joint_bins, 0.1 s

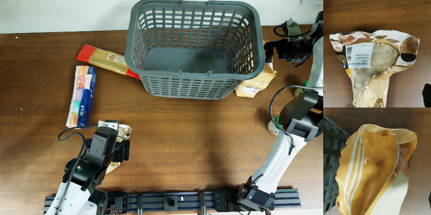R joints -24 138 139 -77 -29 -25, 502 -388 158, 40 35 -85, 17 -94 -30, 119. L joints -22 45 27 -43 -10 -15, 200 203 98, 52 -4 -85, -5 -100 1, 101. Camera 23 24 894, 36 0 -93, -2 -100 -1

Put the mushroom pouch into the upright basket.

129 131 129 129 128 130 254 128 131 122 137 127 128 214
